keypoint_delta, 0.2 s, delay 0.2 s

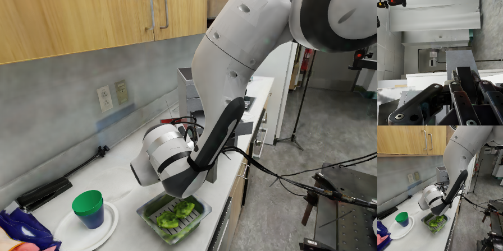R 136 344 585, 82 -2 57, -2 100 5, 20. Camera 545, -1 47 88, 100 3 0

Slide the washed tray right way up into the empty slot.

R502500498499520500500481498
